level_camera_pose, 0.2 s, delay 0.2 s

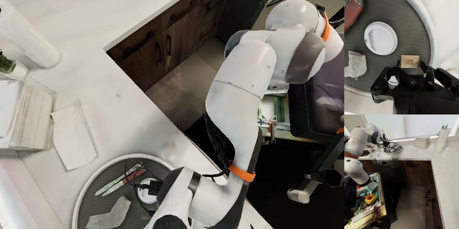R -9 691 -172, -1 99 -14, 99 0 -13, 70. Camera 737, 0 96 29, 100 0 0
R498673207499599486599500487070

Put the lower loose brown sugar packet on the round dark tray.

R498672207499599486599500487071
